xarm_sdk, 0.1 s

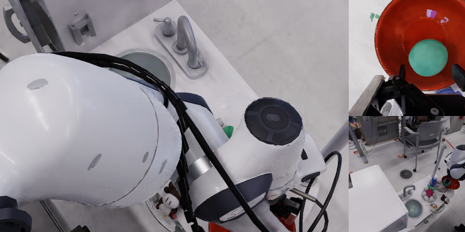R 632 -207 98, 0 -16 -99, -45 88 -14, 70. Camera 418 -250 983, 20 29 -94, 82 -58 0
arm.set_servo_cartesian([631.9, -207.0, 98.2, -171.7, -4.1, -153.3])
arm.set_gripper_position(678)

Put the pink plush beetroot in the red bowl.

arm.set_servo_cartesian([631.0, -151.3, 129.7, -173.1, -2.5, -175.2])
arm.set_gripper_position(690)
